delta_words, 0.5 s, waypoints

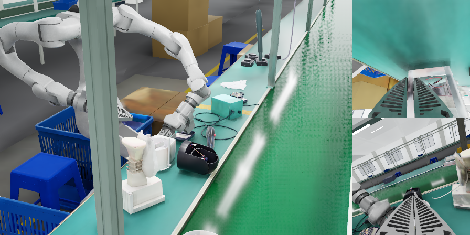R -189 669 1641, 94 21 -27, -33 36 -87, 0. L -85 847 1723, -59 64 -49, 64 1 -77, 15. Camera 888, 0 38 93, 100 0 0

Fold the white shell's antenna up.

R right 0 L left 3 down 8 away 3 cw 1 close 15
